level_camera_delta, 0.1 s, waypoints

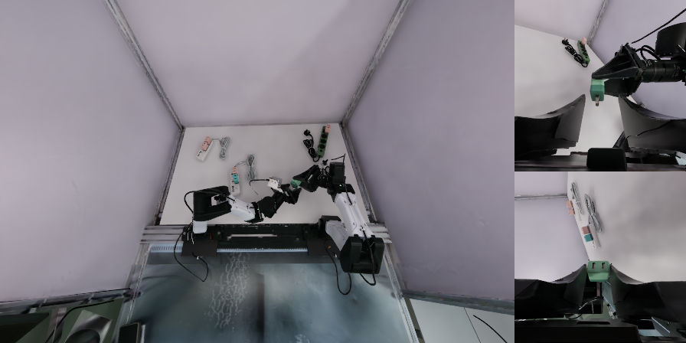R 175 796 409, -65 51 56, 43 86 -28, 41. L 143 791 373, 63 -5 78, 66 -49 -56, 61. Camera 958, -3 86 50, 100 4 0

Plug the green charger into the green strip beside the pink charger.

R500500500500499500487 L502502506499499500501
